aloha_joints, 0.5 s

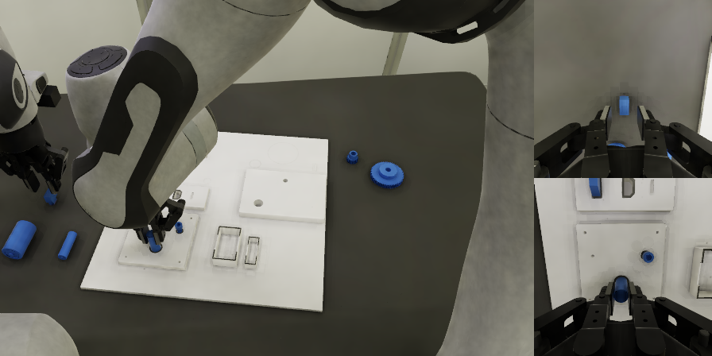R joints 39 17 7 -137 -6 153 22, 343 117 55, 0 -1 -100, -26 -97 1, 15. L joints 4 15 2 -140 -2 155 -22, 482 306 56, 0 0 -100, -26 -96 0, 30. Camera -151 5 702, 67 -10 -74, -15 -99 0
[0.074, 0.255, 0.041, -2.449, -0.033, 2.706, -0.379, 0.35, 0.687, 0.294, 0.129, -2.384, -0.105, 2.668, 0.377, 0.17]

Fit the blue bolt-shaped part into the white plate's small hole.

[0.074, 0.255, 0.041, -2.449, -0.033, 2.706, -0.380, 0.35, 0.687, 0.294, 0.129, -2.384, -0.105, 2.668, 0.377, 0.33]
